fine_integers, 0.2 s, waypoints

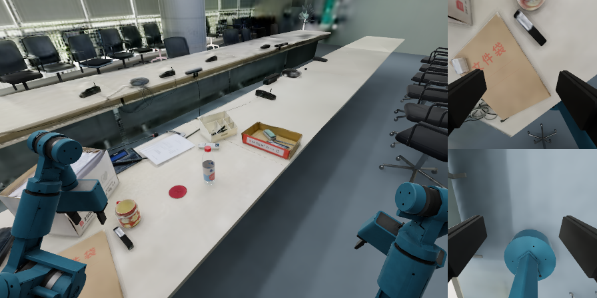R 379 -423 204, 24 0 -97, -68 -72 -17, 72. L 476 422 226, 3 1 -100, 2 -100 -1, 72. Base. Camera 58 1 797, 82 0 -58, 0 -100 0
37918,-42335,20413,-28094,11401,-3472,7200,47597,42155,22592,-31335,-325,-396,7200,0,0,0

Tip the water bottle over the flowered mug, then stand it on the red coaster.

37948,-42348,20411,-28099,11383,-3487,7200,47586,42160,22565,-31335,-327,-391,7200,862,-418,0
